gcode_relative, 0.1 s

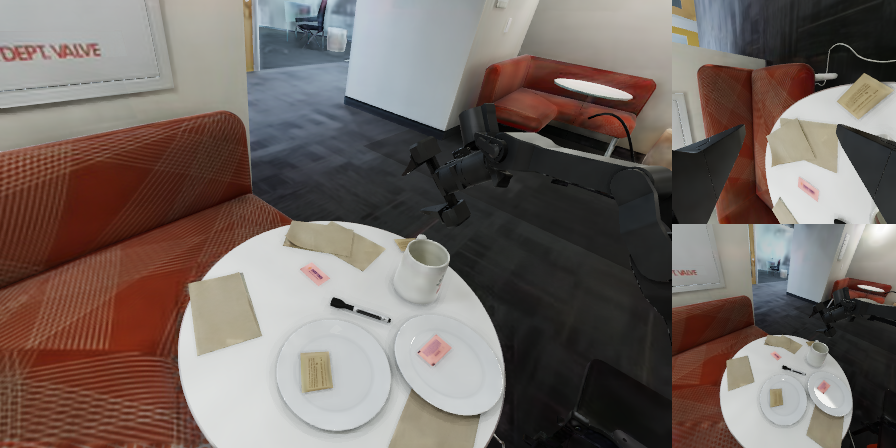R 548 -295 164, 70 -13 -71, -71 -1 -70, 86. Camera 295 318 522, 48 -64 -60, -74 -66 11

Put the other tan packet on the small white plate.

G91 G1 X2.7 Y-10.2 Z-28.4 A0.8 B-0.2 C1.2 S85.5
